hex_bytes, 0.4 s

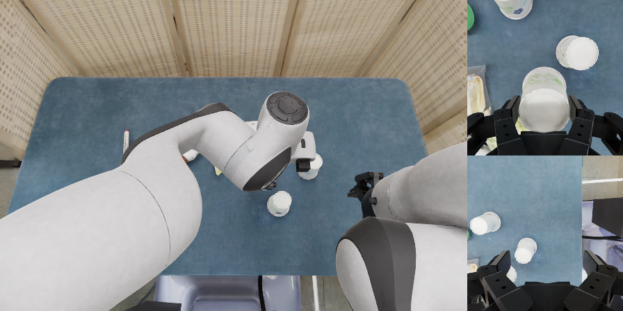R 242 543 82, -1 100 3, -7 3 -100, 85. L 87 698 232, 0 100 0, 0 0 -100, 56. Camera 862, 0 93 37, 100 0 0

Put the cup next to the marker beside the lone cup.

8008008008008008000008117EB9FA800800800575
